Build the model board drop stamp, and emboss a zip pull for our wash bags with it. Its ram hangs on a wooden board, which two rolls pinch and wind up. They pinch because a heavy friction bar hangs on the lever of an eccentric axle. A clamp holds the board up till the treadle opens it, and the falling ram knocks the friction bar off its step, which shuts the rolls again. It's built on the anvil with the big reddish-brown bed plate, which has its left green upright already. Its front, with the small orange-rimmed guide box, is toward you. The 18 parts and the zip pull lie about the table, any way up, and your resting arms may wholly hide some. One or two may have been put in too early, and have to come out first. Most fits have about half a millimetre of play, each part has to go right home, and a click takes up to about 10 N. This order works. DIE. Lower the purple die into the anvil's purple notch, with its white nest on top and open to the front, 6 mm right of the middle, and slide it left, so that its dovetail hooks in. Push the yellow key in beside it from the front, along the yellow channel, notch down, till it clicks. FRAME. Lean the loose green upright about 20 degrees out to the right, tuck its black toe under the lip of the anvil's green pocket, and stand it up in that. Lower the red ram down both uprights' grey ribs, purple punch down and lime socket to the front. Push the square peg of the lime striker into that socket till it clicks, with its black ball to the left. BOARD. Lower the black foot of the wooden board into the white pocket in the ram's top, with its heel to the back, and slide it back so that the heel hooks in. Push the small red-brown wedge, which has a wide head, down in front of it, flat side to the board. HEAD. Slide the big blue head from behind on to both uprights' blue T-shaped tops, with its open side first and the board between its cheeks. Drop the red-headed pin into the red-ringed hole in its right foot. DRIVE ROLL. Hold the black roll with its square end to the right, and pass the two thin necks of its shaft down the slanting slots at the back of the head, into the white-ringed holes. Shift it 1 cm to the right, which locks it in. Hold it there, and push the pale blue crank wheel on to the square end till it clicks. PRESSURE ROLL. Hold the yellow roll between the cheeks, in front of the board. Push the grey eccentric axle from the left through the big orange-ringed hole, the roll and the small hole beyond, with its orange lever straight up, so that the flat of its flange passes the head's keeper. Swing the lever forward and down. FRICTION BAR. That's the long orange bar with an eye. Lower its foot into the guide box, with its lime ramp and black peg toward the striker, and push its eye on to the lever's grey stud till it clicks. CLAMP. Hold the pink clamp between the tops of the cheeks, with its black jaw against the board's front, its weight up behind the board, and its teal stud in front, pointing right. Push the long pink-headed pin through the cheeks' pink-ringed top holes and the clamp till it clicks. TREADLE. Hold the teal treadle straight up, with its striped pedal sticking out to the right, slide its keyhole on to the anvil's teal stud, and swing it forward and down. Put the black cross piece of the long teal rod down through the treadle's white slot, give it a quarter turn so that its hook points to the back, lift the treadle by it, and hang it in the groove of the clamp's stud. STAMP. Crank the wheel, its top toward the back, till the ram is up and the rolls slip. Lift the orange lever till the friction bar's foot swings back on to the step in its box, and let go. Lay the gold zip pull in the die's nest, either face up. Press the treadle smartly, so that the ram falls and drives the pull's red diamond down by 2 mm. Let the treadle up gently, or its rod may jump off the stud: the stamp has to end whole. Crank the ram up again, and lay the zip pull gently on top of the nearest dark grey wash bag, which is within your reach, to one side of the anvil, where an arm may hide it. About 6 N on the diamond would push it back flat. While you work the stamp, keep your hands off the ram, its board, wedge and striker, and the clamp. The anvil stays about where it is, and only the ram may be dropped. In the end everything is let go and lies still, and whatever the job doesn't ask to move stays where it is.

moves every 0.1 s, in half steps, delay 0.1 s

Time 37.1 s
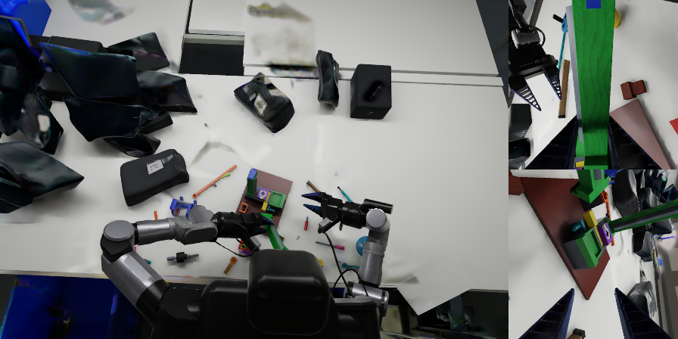C568 R552801341416542533475415546051e593771251 L524795315586551505460574446035e408730287

R518496498512496500500 L546470525488466459490e508560477
R518496498509496501500 L541474522486466462490
R519496496509496501500 L543470526487464461490
R518494498509496501500 L538480537487462465490e532568480
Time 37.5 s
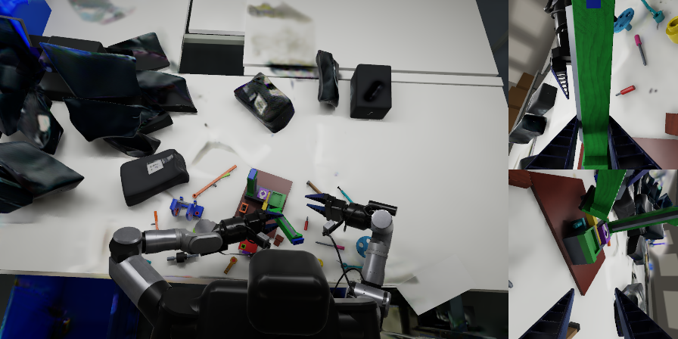C568 R555800340414539533474411538051e594770251 L533789321593525526497576435035e411741284

R517492499509496501500 L533484552487460468490
R517492499512496500500 L515486562487456472490
R518492498512496500500 L504492555484454473490
R517494496511498502500 L496496550483454475490
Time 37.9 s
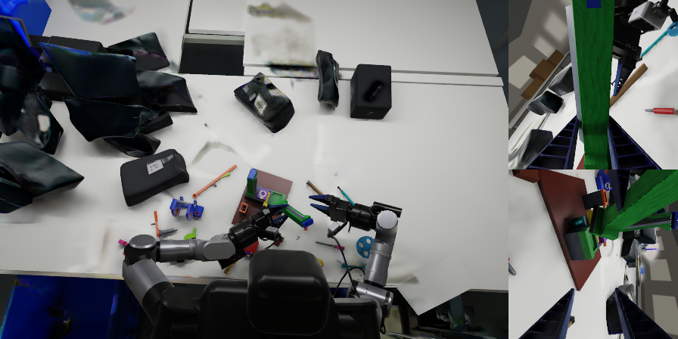C568 R558798340413536533473409530051e595769251 L538786331586509551533566433035e419753280

R518492498511498502500 L493498548482454476490
R517494496510496499500 L486498548483454479490
R517494496510496499500 L481498547483452479490
R516490498511498502500 L471504545482452484490e555548459
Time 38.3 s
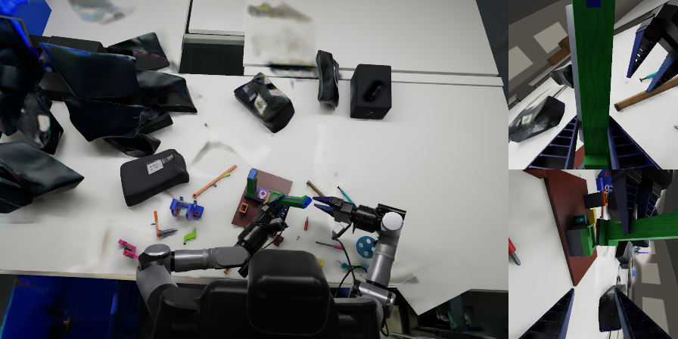C568 R561797339412534534473406522051e597769251 L536785341565504576564550442035e429764274

R516492498509498501500 L464512544481454485490e554540461
R514494497507498500500 L466518538482462488490
R510494499507498500500e517492496 L477520528484472492490
R507496500e517492496 L487516516489482495490
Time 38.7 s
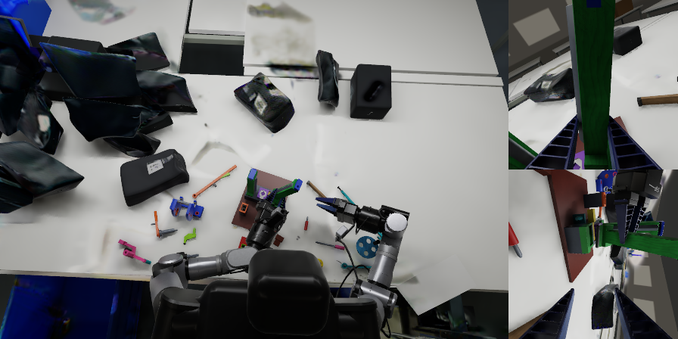C568 R564795338411531535473405515051e598768251 L530788349541510591583537459035e439771269

R505504496 L495512508493490496490
L498508506497494498490
L498502503
hold
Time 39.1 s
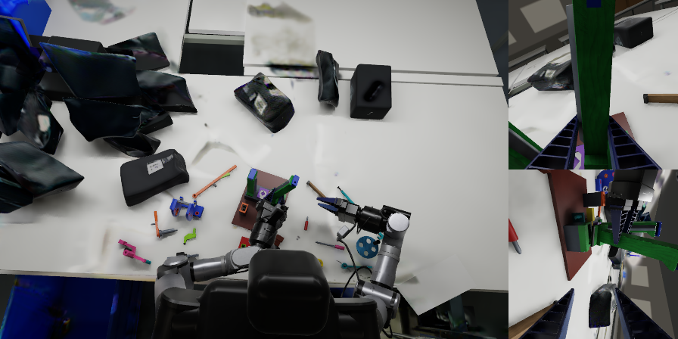C568 R565795338411530535473405514051e600767251 L529790350535513593586534463035e442773267

hold
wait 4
L500506500
L499512497
L498512496
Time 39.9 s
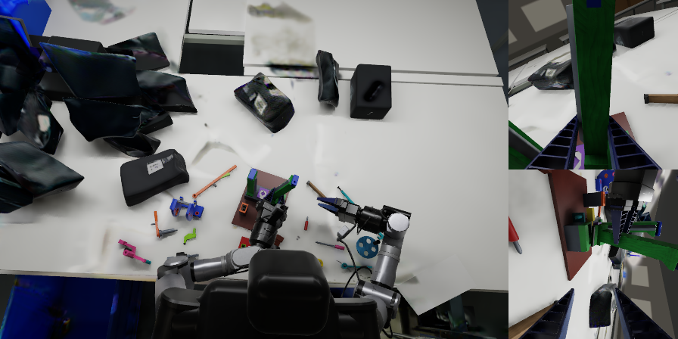C568 R565795338411530535473405514051e600767251 L528791350534513593587533464035e443773267

L501510496
L501508498
L501508498
L503508499
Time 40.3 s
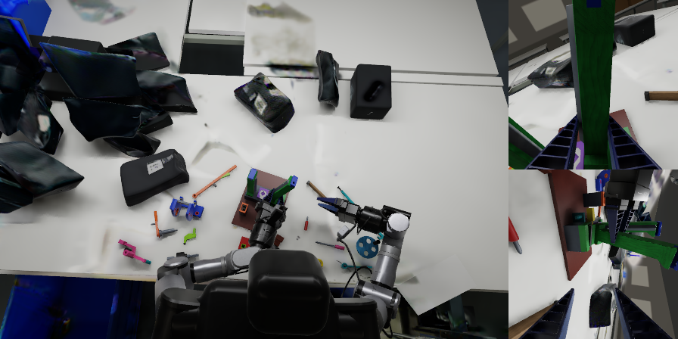C568 R565795338411530535473405514051e600767251 L528792350534513593587533464035e443773267

L503506502
L504502505
L504500501504502498490
L502500497509502497490e499498504
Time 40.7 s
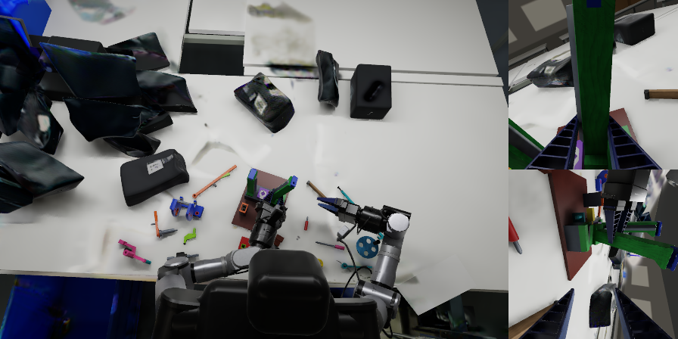C568 R565795338411530535473405514051e600767251 L528793350534513593587533464035e443773267

L497502493514500497490
L497504493513500499490
L497504493511500498490
L497504493512500496490
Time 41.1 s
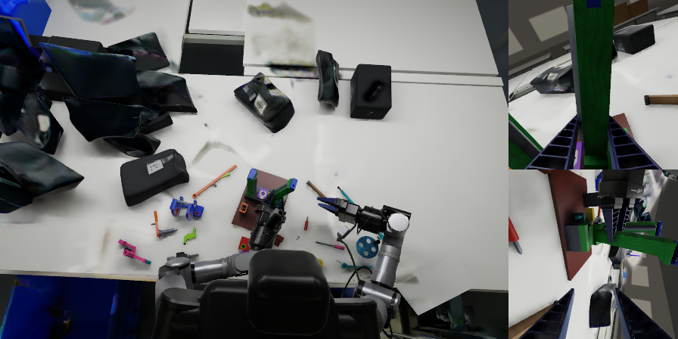C568 R565795338411530535473405514051e600767251 L528793349535504594588533466035e443773266

L499508494508500498490
L501512496
L501508498
hold
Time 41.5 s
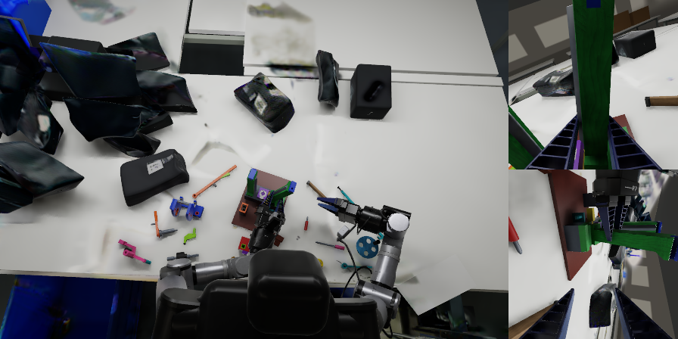C568 R565795338411530535473405514051e600767251 L528794348534499594589533468035e444774265

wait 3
L504500498
L508500495
L510500495
L510500495
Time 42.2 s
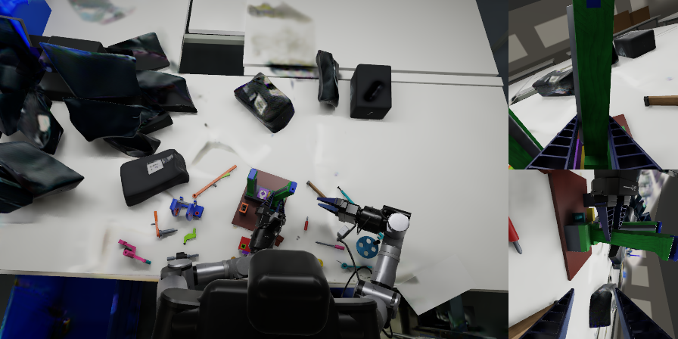C568 R565795338411530535473405514051e600767251 L529794348534499594589533468035e445774265

L510500495
L513500494
L510500495
L508500495
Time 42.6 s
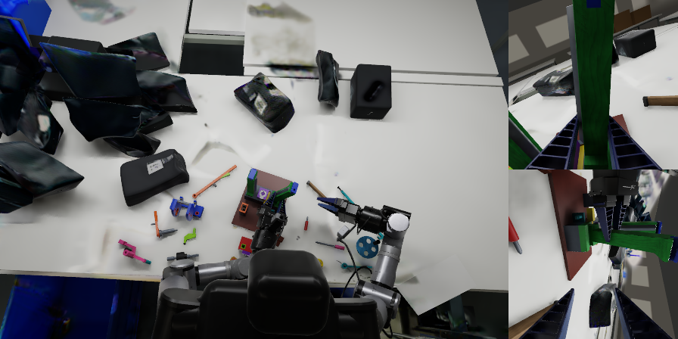C568 R565795338411530535473405514051e600767251 L529795348533499594589534469035e446774265

L508500495
L504500498
L504500498
L504500498
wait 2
L497502501495502492490
L491504503492500483490
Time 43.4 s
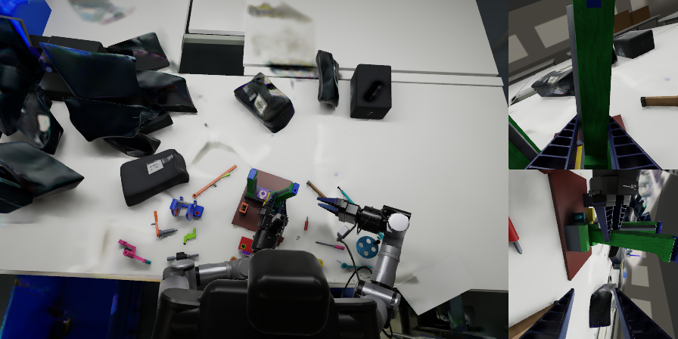C568 R565795338411530535473405514051e600767251 L530795347534499594589533468035e446774265

L488504504491500477490
L493502503494500484490
L493502503495502485490
L491504503493502478490
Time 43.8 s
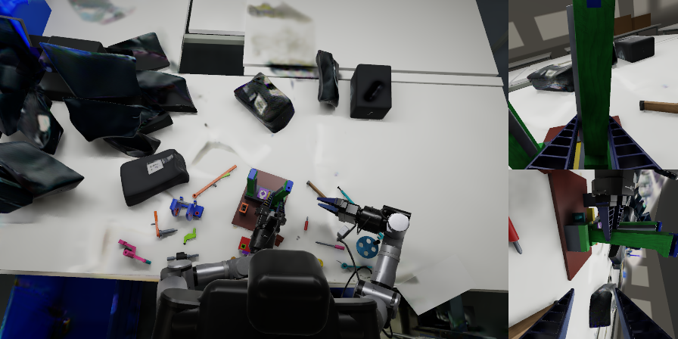C568 R565795338411530535473405514051e600767251 L528795348534500594592519467035e444774264

L492504502494500484490
L493504503494500484490
L491506503493500481490
L493504503495502485490
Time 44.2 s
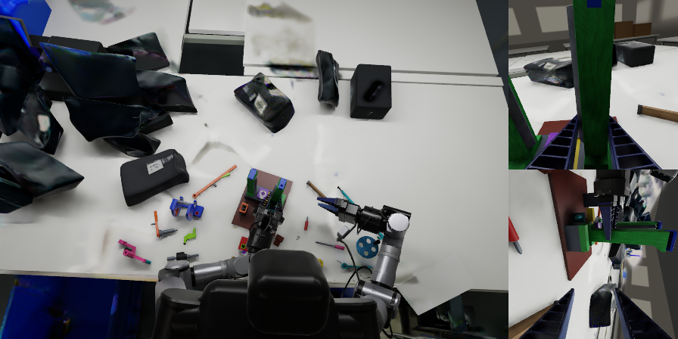C568 R565795338411530535473405514051e600767251 L526796349534500594594505466035e443774264

L496502502498502492490
L497502501
hold
Le499496509
